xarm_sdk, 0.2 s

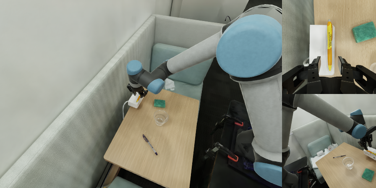R 654 -4 136, 4 -25 -97, -99 -14 0, 37. Camera 362 502 817, 31 -58 -75, -85 -53 6
arm.set_servo_cartesian([653.6, -4.0, 136.2, -179.9, -14.9, -81.9])
arm.set_gripper_position(368)

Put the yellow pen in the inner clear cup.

arm.set_servo_cartesian([652.5, -3.6, 125.1, -180.0, -14.9, -81.9])
arm.set_gripper_position(360)
